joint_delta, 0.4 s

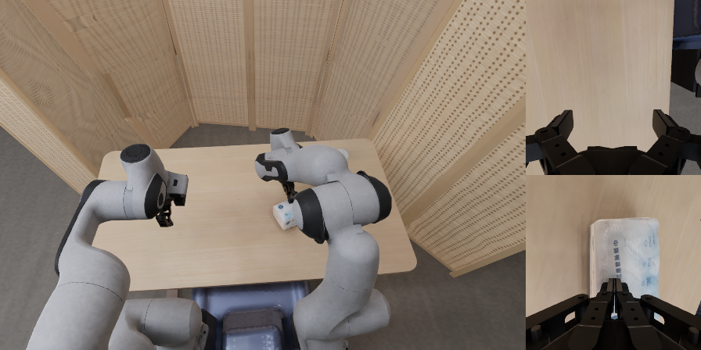R joints 6 21 5 -119 -7 116 40, 472 -177 88, -38 -16 -91, -85 -32 41, 1. L joints -1 -41 0 -153 1 112 46, 331 250 306, 0 1 -100, -100 3 0, 85. Camera -83 -39 1175, 53 -2 -85, -4 -100 0

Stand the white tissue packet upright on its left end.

R510597500607498478500499
